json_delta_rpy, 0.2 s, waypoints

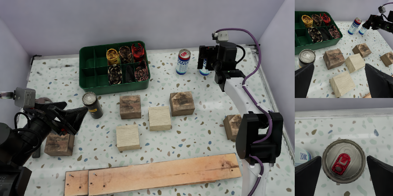R 664 -258 98, 88 7 -47, 7 -100 -1, 76. L 314 218 316, 90 -42 -12, -34 -85 40, 85. Camera 49 -7 872, 47 2 -88, 2 -100 -1

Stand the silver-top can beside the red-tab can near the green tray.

{"right": {"position": {"x": -2.8, "y": 1.8, "z": -6.4}, "rotation": {"roll": -0.1, "pitch": 1.8, "yaw": 0.2}}, "left": {"position": {"x": 0.0, "y": 0.0, "z": 0.2}}}
